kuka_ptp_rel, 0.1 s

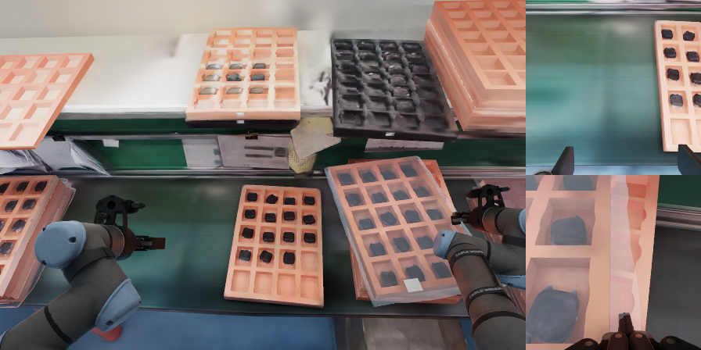R joints -108 -104 -109 -23 107 -24, 609 -558 207, 60 11 -79, 19 -98 0, 0. L joints -45 -54 -111 -85 69 41, 380 360 408, 48 -2 -88, -1 -100 2, 88. Camera -4 1 1138, 64 7 -76, 5 -100 -5

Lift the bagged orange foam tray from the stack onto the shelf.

R: PTP_REL {A1 0.56, A2 0.35, A3 -0.49, A4 0.27, A5 -0.32, A6 0.48}
R: GRIP(0.2)
